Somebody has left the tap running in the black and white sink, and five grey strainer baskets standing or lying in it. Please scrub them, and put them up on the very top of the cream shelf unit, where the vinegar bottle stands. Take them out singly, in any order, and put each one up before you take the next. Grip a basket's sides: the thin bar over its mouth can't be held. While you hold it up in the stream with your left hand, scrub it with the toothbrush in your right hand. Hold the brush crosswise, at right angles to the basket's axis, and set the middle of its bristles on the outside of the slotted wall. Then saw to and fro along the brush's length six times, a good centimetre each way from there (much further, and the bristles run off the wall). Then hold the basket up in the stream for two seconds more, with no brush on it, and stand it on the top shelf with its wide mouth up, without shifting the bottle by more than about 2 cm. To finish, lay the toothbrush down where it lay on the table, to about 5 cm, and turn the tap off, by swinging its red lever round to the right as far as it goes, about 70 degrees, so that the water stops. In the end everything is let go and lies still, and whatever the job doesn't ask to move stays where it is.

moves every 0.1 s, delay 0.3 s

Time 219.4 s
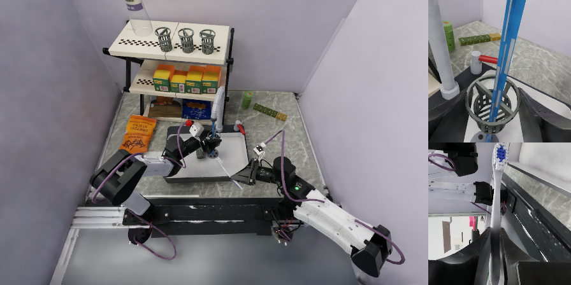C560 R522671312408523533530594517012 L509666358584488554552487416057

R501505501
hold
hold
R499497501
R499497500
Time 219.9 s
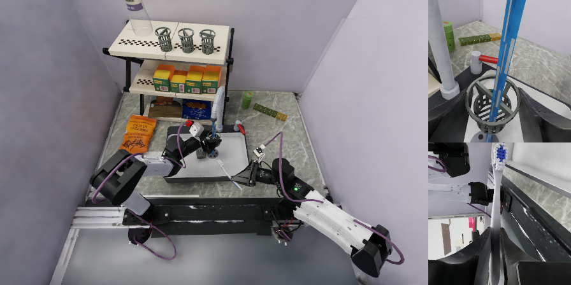C560 R523675312409526533532594513012 L509666358584488554552487416057

R499497500
R499497500
R499498500
R499498500
R500498499 L493494503501498500490
L487488506501496501490
L471472513501491501490
L457455519502486501490
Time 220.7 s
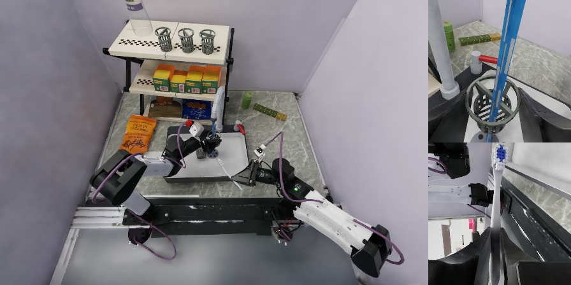C560 R523675312410526534532594513012 L509666358584488554552487416057

L446440525503481501490
L444437528502480502490
L443442530499479504490
L443451531496478505490
L443455531494478505490
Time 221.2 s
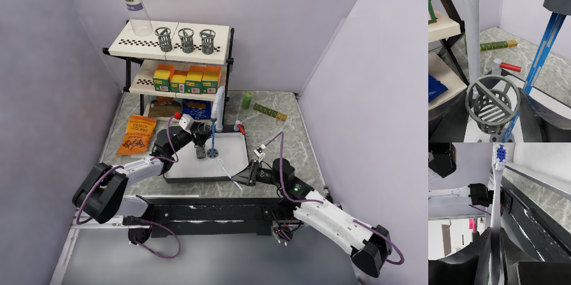C560 R523674312409525534531594514012 L497653364576487564563489423057

L444454530495478505490
L445451529495478504490
L446447528496478504490
L448444528497478503490
L448446531496478503490
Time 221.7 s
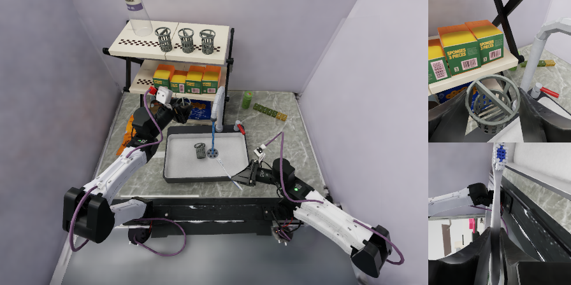C560 R523674312409525534531594514012 L475630377556488582582493443057

L449451534495478503490
L449452534495478504490
L450451532495478504490
L450449530496477503490
L454456530496479503490
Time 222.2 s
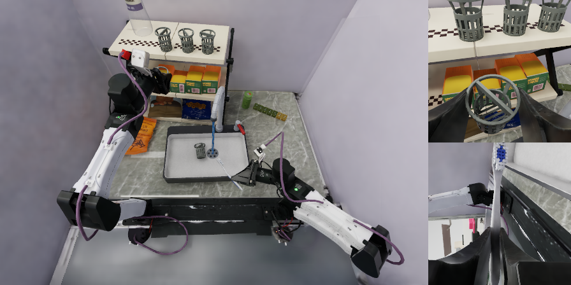C560 R523674312409525534531594514012 L458606388535488593593496464057

L458465531495481502490
L468485536494486502490
L477500541494489501490
L486515541494493501490
L492517540496496500490
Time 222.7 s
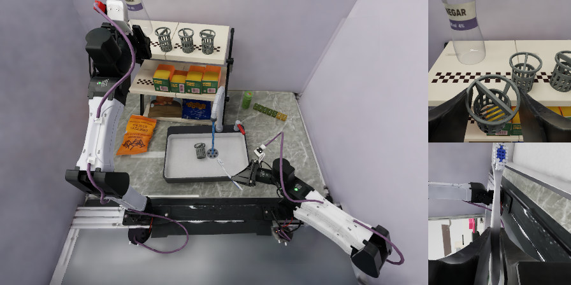C560 R523674312410526534532594513012 L442583402512488599599499488057

L494512533498497500490
L494504527
L494496517502498500490
L494493509503498500490
L494494502503498500490
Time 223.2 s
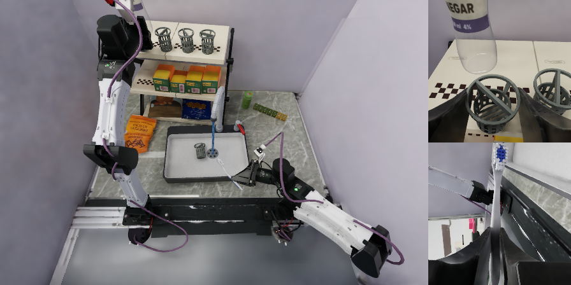C560 R523674312410526534532594513012 L438588420505495600600500495057

L495496498502498500490
L495499497502498500490
L495501497
L495503496
L495504496
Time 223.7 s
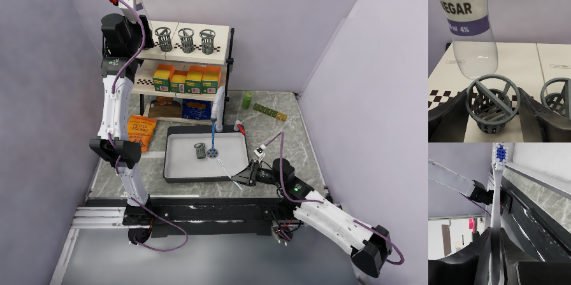C560 R523674312410526534532594513012 L437590426504495600600500496057

L495505496
L495505497
L496505497499499500514
L496505497
L496505497
